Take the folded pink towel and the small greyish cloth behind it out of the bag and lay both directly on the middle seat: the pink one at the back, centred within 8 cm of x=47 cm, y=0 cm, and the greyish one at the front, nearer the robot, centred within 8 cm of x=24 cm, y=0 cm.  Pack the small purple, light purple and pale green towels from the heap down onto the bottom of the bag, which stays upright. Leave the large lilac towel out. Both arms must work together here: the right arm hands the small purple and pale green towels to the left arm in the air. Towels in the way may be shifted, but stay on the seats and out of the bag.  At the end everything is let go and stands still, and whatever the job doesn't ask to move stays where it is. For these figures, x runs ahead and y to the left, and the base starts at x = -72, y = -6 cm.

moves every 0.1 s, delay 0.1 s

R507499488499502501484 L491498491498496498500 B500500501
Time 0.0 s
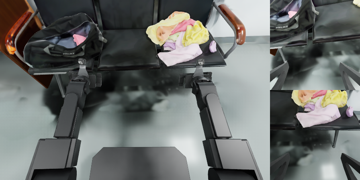C559 R575629351510553584599488496099e578607232 L439627352492553585599514500099e432606234

R515496477499504503484 L483496480496493496500
R529494455499506505491 L467489465496487492500
R541493441498509505500 L457489451493483490500
R548489435497510504500 L451487445492481491500
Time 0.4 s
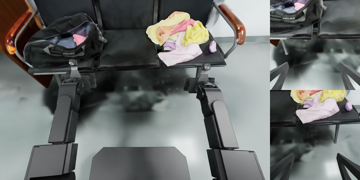C559 R579629339510556582600495492082e579607223 L430626344486560579599506513099e432607229

R545485437498510505500 L452483448494481491500
R545483439499510504500 L452481450494481491500
R545485438499510504500 L450483449493481491500
R545487437498509504500 L450483449494482492500
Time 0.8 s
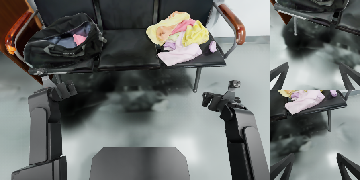C559 R594626314514561578598504480082e582602199 L411622323477573564592494539099e432607218

R545487436497509504500 L447482448493482493500
R546487436497509503500 L457486458494485495500
R545487436497509503500 L467487470497489497500
R545488436497510503500 L485494484498495498500
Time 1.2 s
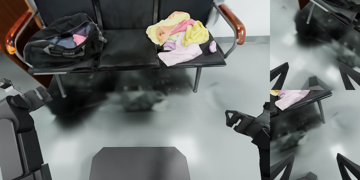C559 R609623289516566573594513468082e584592178 L394617307472581551579489560099e429605212

R545488436496510503500 L492497491
R544489436496509504500 L498499495e490495492
R545489436496509503500 L499499496e489495492
R539493448496508502500 L500499496499502502500
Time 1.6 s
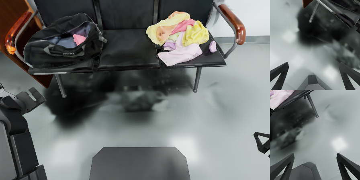C559 R623619265517570569588520457082e584579161 L391616304472582549576488564099e428604211

R531497459496507501500 L502500499
R518498480498503500500 L502501499
R511498491 L502502499
R507499498 L502502500
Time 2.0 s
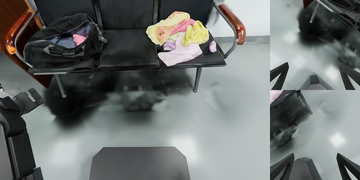C559 R631618252519573565585521452082e583571154 L391616303471582549577490563099e426604210

R506498498 L501500500
R506499498
R506499498
R505499498
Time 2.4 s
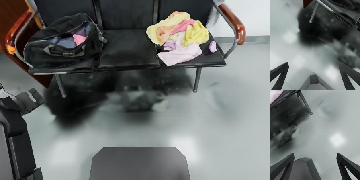C559 R631618252519573565585521452082e584570154 L391616303471582549577489563099e426604209

R503499498
R502500499
hold
hold
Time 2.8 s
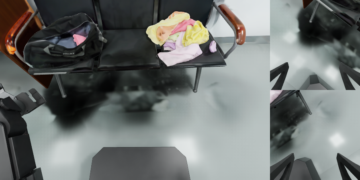C559 R632617252520573565585520451082e584570154 L391616303471582549577489563099e426604209

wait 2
B505500500
B510500500
B515500500
B519500500
B520499500
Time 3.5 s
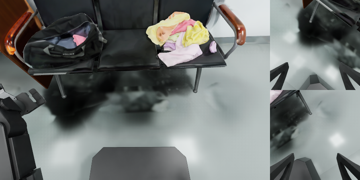C559 R632617252520573565585520451082e584570154 L391616304471582549577489563099e426604210

B520499500
B520499500
B520499500
B521499500
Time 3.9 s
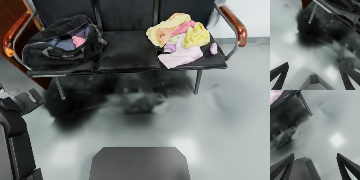C560 R632618253519573565586520453082e585571154 L389617299470582549576489564099e426604206

B521499500
B521499500
B521499500
B521499500
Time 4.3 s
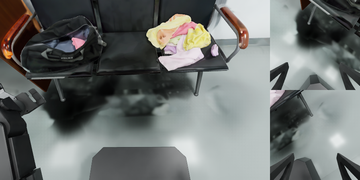C558 R630619252520573565585520452082e582571154 L388617302471582549577489563099e423605208

B520499500
B520498500
B520498500
B520498500
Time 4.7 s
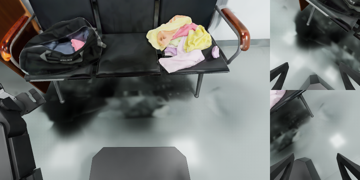C559 R635612251520573565585520452082e587565153 L394611302471582549577489563099e429598208

B521498500
B521499500
B521499500
B521499500
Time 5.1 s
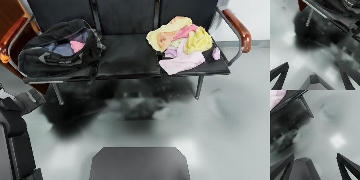C559 R635616254519573565586520452082e588568155 L393614302471582549576489564099e429602208

B521499500
B521499500
B520499500
B520498500
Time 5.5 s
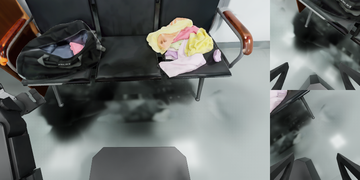C560 R631617253520573565585520452082e584569154 L390615302471582549577489563099e425603208

B520498500
B520498500
B521498500
B521499500
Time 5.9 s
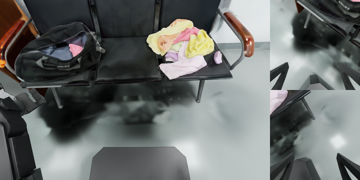C560 R631618253519573565586520453082e584570154 L388616300470582549576489564099e425604206

B521499500
B521499500
B521499500
B521499500
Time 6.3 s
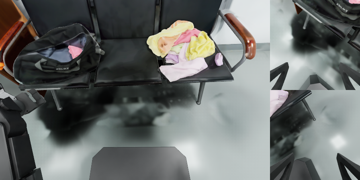C560 R632616254519573565586520453082e586569155 L390615300470582549576489564099e426602207

B520499500
B520498500
B520498500
B520498500
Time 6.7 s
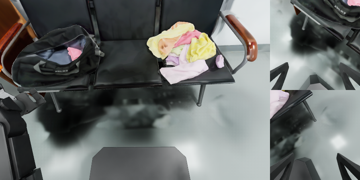C559 R635620253519573565585520452082e588573154 L393619302471582549577489563099e429606208

B521498500
B521499500
B521499500
B521499500
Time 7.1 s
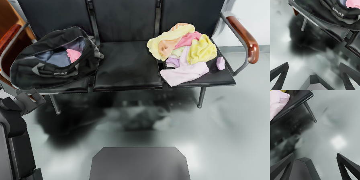C560 R631618253519573565585520452082e584571154 L389617302471582549577489564099e425604208

B521499500
B520499500
B520499500
B520498500
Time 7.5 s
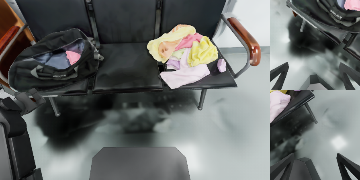C559 R632617251520573565585520451082e583569153 L391615303471582549577489562099e425603209

B521498500
B521498500
B521498500
B521499500
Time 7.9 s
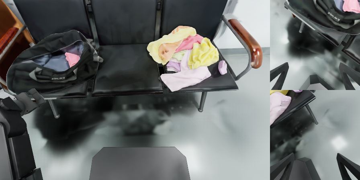C559 R634615252519573565586520452082e587568153 L392614300471582549576489564099e428602207

B521499500
B520499500
B520499500
B520499500
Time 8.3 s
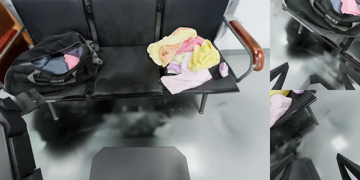C558 R638616252520573565585520451082e590568154 L396614303471582549577489563099e431602209

B520498500
B521498500
B521498500
B521499500
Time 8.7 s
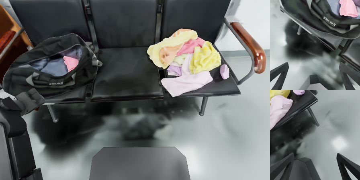C559 R633619252519573565585520452082e586571154 L391617301471582549576489564099e427605207

B521499500
B521499500
B521499500
B520499500
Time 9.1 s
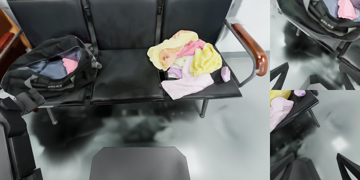C560 R633615254519573565586520453082e587568155 L390614300470582549576489564099e427602207

B520498500
B520498500
B520498500
B521499500
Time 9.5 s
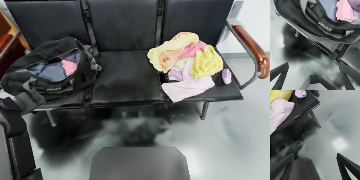C559 R632617254520573565585520452082e585570156 L390616303471582549577489563099e426603210

B521499500
B521499500
B521499500
B521499500
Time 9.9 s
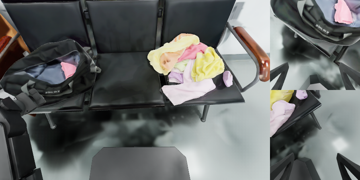C559 R631617257519573565585520452082e584570159 L389616306471582549576489564099e425603212

B521498500
B520498500
B520498500
B520498500
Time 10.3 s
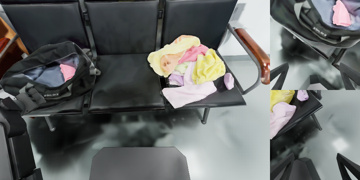C560 R635616251520573565585520452082e587569153 L393615301471582549577489563099e428603207

B520499500
B521499500
B521499500
B521499500
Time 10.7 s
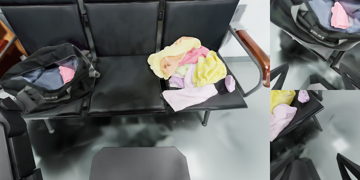C559 R633618254519573565586520452082e586571155 L391617301470582549576489564099e427604208

B521499500
B521499500
B521498500
B520498500
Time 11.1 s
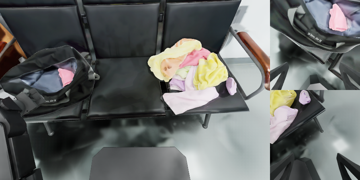C560 R632617252519573565585520452082e585570153 L390616300471582549576489564099e426603207

B520498500
B520498500
B520499500
B521499500
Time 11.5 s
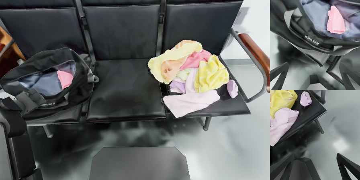C560 R631617253518573566586520454082e586570154 L388616296470582548575489565099e426604204

B521499500
B521499500
B521499500
B521499500
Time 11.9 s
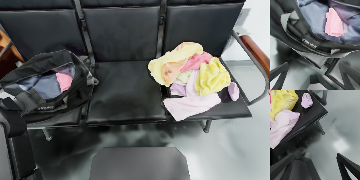C558 R632617257519573565586520452082e585570158 L390616304471582549576489564099e426603211

B520498500
B520498500
B520498500
B521499500
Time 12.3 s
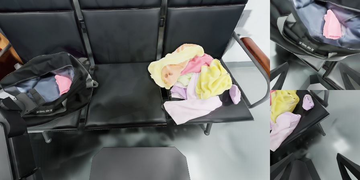C559 R634618253520573565585520452082e586571155 L393617303471582549577489563099e428604209

B521499500
B521499500
B521499500
B521499500
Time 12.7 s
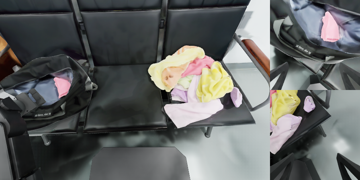C560 R632619252519573565586520452082e585571153 L389617300471582549576489564099e425605206

B520498500
B520498500
B520498500
B520499500
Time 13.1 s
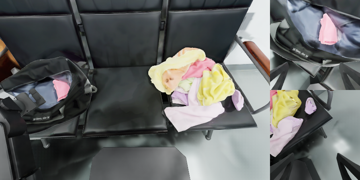C559 R632616251520573565585520451082e584569153 L391615302471582549577489563099e426602208

B521499500
B521499500
B521499500
B521499500
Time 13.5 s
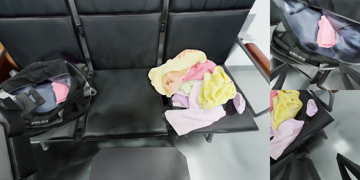C559 R635615251519573565586520452082e588568152 L393614299471582549576489564099e429602205

B521498500
B521498500
B520498500
B520499500
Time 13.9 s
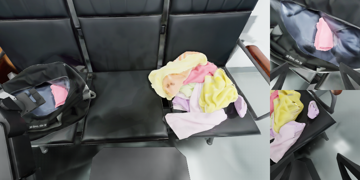C560 R629618254519573565586520452082e582571155 L387617302471582549576489564099e423604209

B520499500
B520499500
B521499500
B521499500
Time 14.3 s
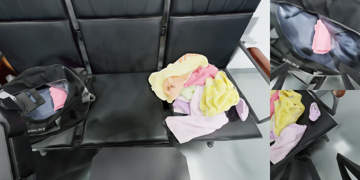C559 R633616250520573565585520452082e586569151 L392615299471582549577489563099e427602205

B521498500
B521498500
B521498500
B516499500
